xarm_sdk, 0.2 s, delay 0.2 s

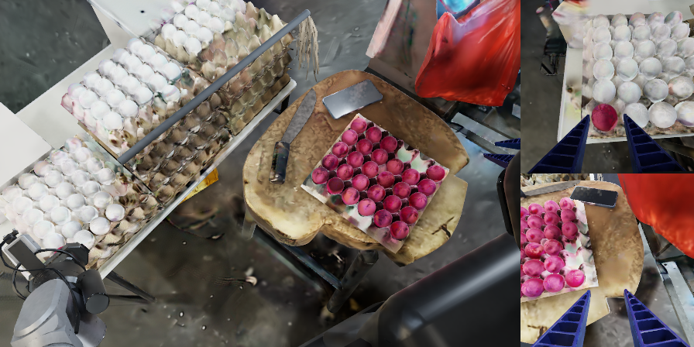R 227 -401 260, 68 18 -71, 26 -97 0, 44. L 467 595 193, 71 25 -66, 34 -94 0, 45. Camera 128 256 984, 36 -18 -91, -44 -90 0
right.set_servo_cartesian([227.3, -401.0, 260.0, -179.7, -45.1, 14.6])
right.set_gripper_position(364)
left.set_servo_cartesian([466.8, 594.5, 193.0, 179.6, -48.5, 20.3])
left.set_gripper_position(374)

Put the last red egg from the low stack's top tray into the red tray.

right.set_gripper_position(362)
left.set_servo_cartesian([469.7, 596.3, 190.8, 180.0, -42.7, 31.2])
